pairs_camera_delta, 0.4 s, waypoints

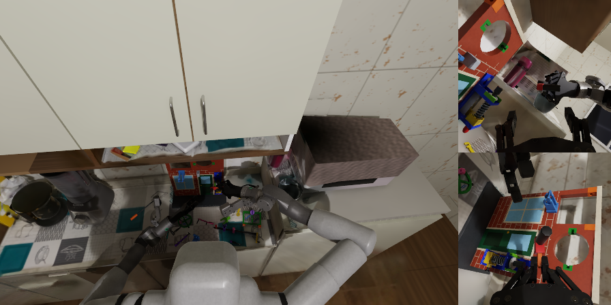R -48 157 1075, -79 -10 61, -25 -85 -46, 6. L -153 220 1075, 78 -63 5, 17 13 -98, 71. Camera 1231, 2 -63 -77

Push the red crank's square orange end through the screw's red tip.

R: position x=-33 y=+26 z=+28 rotation rx=-8.6 ry=-9.5 rz=+4.6 grip=-6 | L: position x=+1 y=+1 z=+0 rotation rx=-0.1 ry=+0.1 rz=+0.1 grip=+1
